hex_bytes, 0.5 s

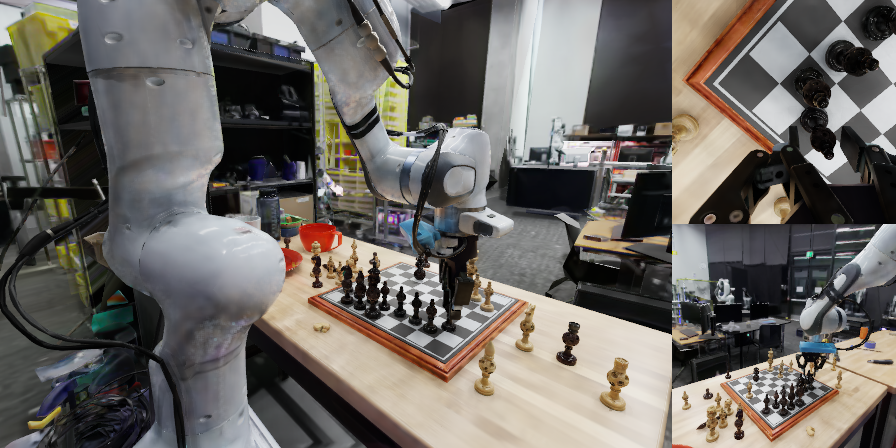R 228 321 587, 0 100 0, 4 0 100, 38. Camera 387, 0 24 97, 100 0 0

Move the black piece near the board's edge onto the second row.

8087FA78F800800800FED
